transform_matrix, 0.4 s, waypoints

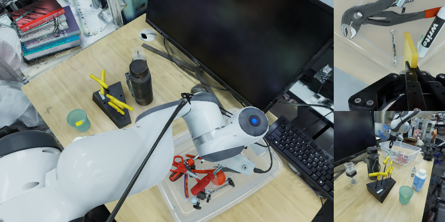R 760 -154 78, 18 9 -98, -49 87 0, 2. Camera 424 -219 854, 28 35 -89, 78 -62 0
matrix: -0.853 -0.491 0.175 0.760 -0.482 0.871 0.095 -0.154 -0.199 -0.003 -0.980 0.078; gripper: 0.002

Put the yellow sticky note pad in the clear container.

matrix: -0.845 -0.503 0.182 0.765 -0.492 0.864 0.106 -0.156 -0.211 0.000 -0.978 0.071; gripper: 0.000
